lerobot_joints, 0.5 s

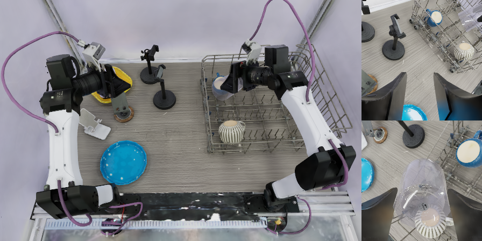R joints 10 86 87 -40 -30 0, 372 -149 285, 57 62 -53, 54 -77 -32, 76. L joints 9 73 86 -44 50 6, 324 229 359, 66 -67 -33, -60 -74 31, 40. Camera -173 32 968, 50 1 -87, -1 -100 -1
{"right_j1.pos": 10.3, "right_j2.pos": 85.9, "right_j3.pos": 87.2, "right_j4.pos": -40.0, "right_j5.pos": -30.0, "right_j6.pos": 0.1, "right_grip.pos": 88, "left_j1.pos": 9.5, "left_j2.pos": 72.5, "left_j3.pos": 85.5, "left_j4.pos": -44.0, "left_j5.pos": 50.4, "left_j6.pos": 6.0, "left_grip.pos": 46}

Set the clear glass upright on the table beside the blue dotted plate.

{"right_j1.pos": 16.5, "right_j2.pos": 71.9, "right_j3.pos": 66.0, "right_j4.pos": -5.9, "right_j5.pos": -33.5, "right_j6.pos": 33.2, "right_grip.pos": 40, "left_j1.pos": 3.5, "left_j2.pos": 82.8, "left_j3.pos": 101.8, "left_j4.pos": -67.2, "left_j5.pos": 63.1, "left_j6.pos": -10.2, "left_grip.pos": 45}
